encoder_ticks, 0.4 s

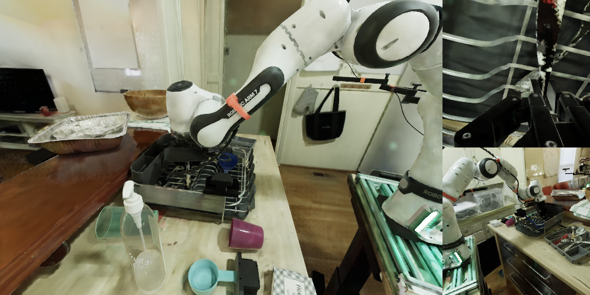R joints 20 49 -9 -82 -13 135 82, 740 116 67, 14 -24 -96, 86 51 0, 12. Camera 385 610 458, 36 -82 -44, -91 -41 3
2271,2610,1946,1113,1896,3589,2986,12

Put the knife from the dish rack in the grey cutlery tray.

2270,2610,1947,1116,1897,3577,2983,0
